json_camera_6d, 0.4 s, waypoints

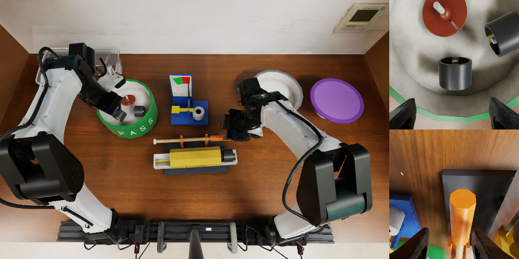R 111 12 741, -38 33 86, 4 94 -34, 38. L -288 -80 717, 3 25 97, 89 43 -14, 62. Camera 785, 0 -39 -92
{"right": {"position": [0.111, 0.012, 0.741], "rotation": [0.923, 0.100, 0.371, 0.036, 0.939, -0.342], "gripper": 0.038}, "left": {"position": [-0.288, -0.080, 0.717], "rotation": [0.447, -0.870, 0.209, 0.894, 0.425, -0.142], "gripper": 0.062}}

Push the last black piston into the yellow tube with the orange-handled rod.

{"right": {"position": [0.108, 0.026, 0.757], "rotation": [0.935, 0.087, 0.343, 0.054, 0.923, -0.381], "gripper": 0.038}, "left": {"position": [-0.288, -0.080, 0.717], "rotation": [0.447, -0.870, 0.208, 0.894, 0.426, -0.142], "gripper": 0.062}}
